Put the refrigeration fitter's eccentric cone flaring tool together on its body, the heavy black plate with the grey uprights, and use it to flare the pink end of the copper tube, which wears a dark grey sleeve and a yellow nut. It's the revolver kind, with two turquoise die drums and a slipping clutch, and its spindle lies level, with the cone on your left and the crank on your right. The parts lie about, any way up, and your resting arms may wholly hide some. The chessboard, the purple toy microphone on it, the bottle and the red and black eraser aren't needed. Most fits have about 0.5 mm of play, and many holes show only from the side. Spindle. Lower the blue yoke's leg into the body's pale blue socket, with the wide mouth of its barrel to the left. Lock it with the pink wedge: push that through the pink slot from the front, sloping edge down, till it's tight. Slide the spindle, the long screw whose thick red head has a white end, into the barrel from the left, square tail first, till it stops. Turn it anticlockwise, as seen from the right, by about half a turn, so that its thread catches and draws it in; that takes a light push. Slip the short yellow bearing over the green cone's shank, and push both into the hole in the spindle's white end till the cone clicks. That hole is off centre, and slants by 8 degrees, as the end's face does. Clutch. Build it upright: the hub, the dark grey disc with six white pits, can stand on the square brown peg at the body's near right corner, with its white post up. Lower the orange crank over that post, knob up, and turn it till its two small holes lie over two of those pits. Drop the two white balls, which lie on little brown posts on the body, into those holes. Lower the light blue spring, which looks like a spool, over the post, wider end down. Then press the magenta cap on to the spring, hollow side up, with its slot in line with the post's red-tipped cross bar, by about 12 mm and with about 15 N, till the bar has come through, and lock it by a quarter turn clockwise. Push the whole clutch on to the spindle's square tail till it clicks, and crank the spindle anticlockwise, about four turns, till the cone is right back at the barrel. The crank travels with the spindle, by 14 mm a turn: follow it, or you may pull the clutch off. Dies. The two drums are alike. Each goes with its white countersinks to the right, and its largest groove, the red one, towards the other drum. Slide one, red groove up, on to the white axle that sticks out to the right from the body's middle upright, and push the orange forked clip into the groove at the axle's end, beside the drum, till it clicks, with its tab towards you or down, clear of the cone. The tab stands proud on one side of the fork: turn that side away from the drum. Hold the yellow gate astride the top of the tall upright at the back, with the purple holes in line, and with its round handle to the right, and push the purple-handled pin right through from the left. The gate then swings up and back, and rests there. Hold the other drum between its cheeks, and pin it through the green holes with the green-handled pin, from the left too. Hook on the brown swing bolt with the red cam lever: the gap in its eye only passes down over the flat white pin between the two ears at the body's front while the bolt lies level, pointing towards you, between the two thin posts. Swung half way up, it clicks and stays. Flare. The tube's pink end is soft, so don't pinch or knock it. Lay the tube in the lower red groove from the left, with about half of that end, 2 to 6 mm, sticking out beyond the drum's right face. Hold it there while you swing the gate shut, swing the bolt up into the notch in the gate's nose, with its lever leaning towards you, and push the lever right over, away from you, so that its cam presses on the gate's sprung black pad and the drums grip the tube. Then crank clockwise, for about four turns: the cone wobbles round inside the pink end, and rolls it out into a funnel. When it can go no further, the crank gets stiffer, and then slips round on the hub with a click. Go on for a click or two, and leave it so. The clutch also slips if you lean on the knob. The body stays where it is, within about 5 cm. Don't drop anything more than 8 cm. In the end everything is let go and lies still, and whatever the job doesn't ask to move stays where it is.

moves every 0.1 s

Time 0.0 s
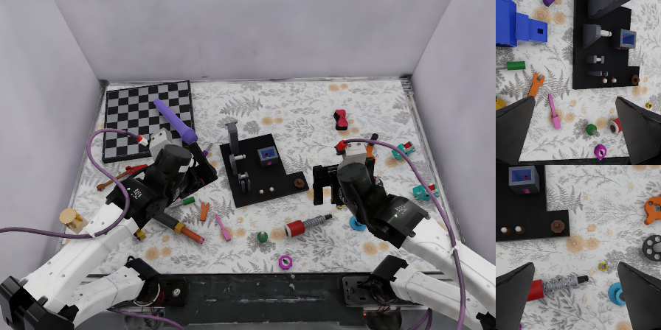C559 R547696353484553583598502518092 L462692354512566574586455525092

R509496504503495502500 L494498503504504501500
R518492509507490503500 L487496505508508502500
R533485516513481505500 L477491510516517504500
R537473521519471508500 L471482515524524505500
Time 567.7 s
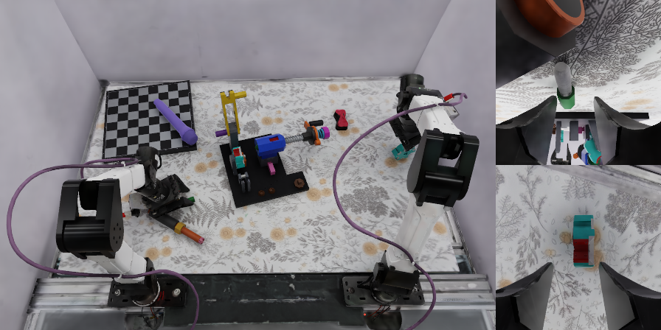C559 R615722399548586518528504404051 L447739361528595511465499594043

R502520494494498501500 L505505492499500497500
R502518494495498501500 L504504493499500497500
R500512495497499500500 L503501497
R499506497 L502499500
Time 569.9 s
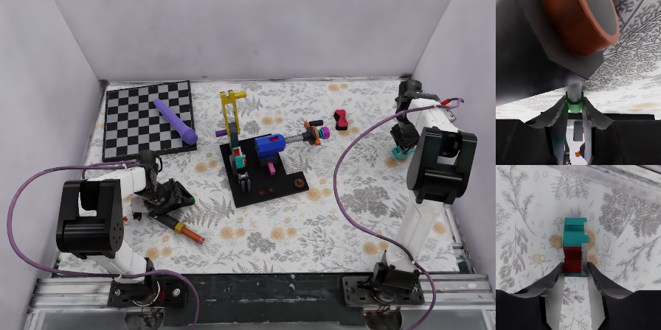C559 R615727397548587514529500404024 L449740359531595510465501594016

R500474500 L500475499
R500463501 L500465502
R501459503 L500460505
R501459502 L500463504
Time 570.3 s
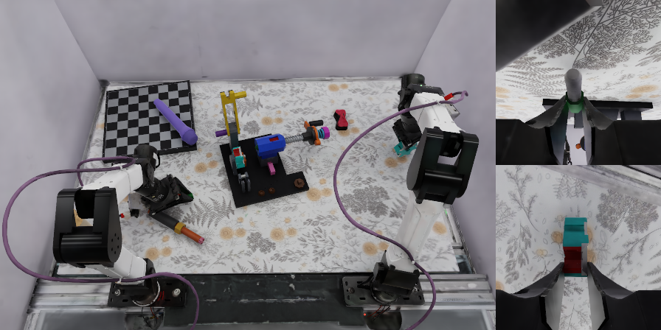C559 R615721398547587513529498404024 L449732359531595511465501594016

R500469499 L500476500
R499476499 L500486499
R499482500 L500491500
R500484502503500500490 L500492503
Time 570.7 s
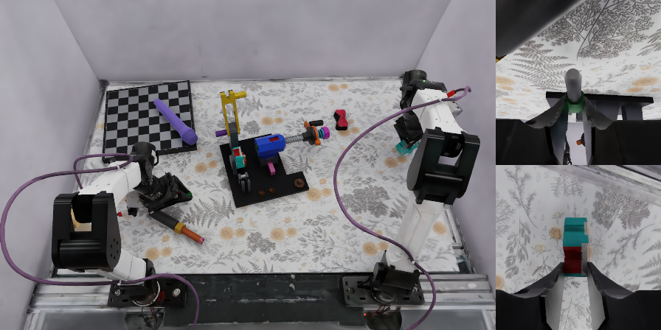C559 R615719396547587511529497404024 L449729357531595509465503594016

R501483503504500500490 L500491505
R501483504505500499490 L500491506
R500484505505500499490 L500492506
R500488504504500500490 L500494504
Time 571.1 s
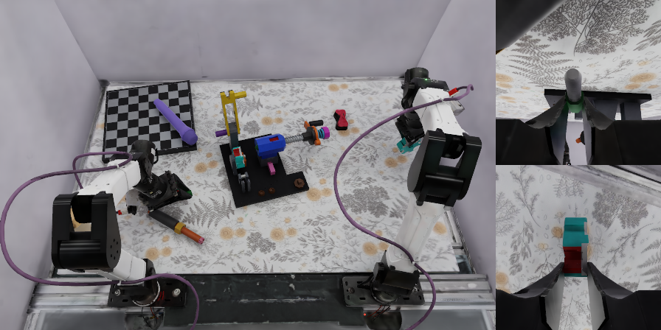C559 R615716397547587513529498404024 L449728358531595509465502594016

R500494503 L500497502
hold
R499504500
R499504499
R499504499
R499504499
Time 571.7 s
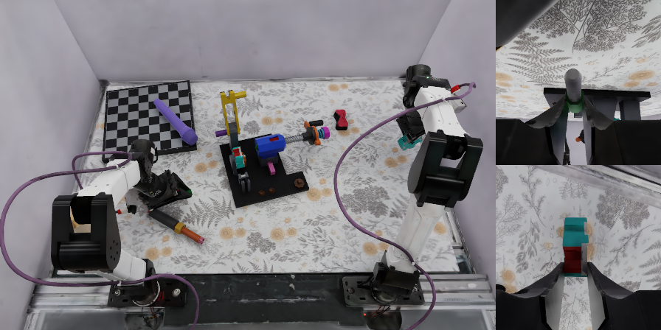C559 R615713398548586516529501404024 L449727358531595510465501594016

R500504499
R500504499
R500504499
R500504499
R501504499
R489497499501495498490 L500494500501506502490
R478491498503490496490 L500487500502512504490
